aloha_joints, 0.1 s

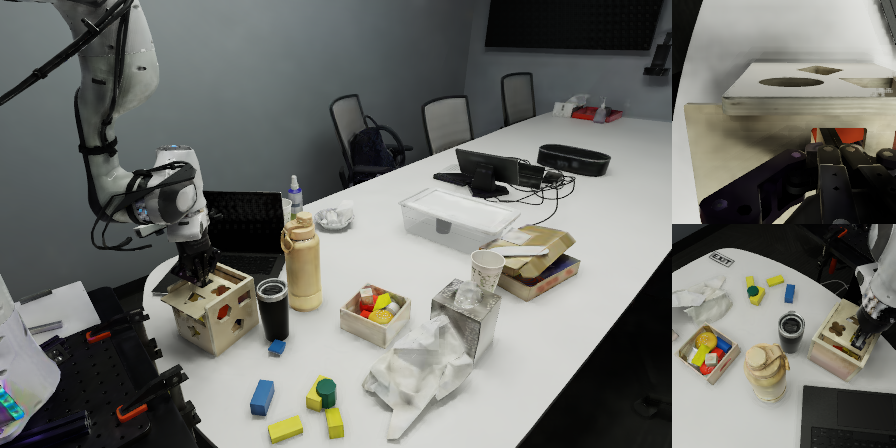R joints 20 28 1 -149 -20 176 114, 368 177 118, 0 0 -100, 96 27 0, 0. Camera 116 -632 675, 57 69 -45, 76 -65 -2
[0.351, 0.492, 0.015, -2.596, -0.353, 3.075, 1.991, 0.00]

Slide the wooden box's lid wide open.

[0.354, 0.361, 0.018, -2.727, -0.349, 3.074, 1.995, 0.00]
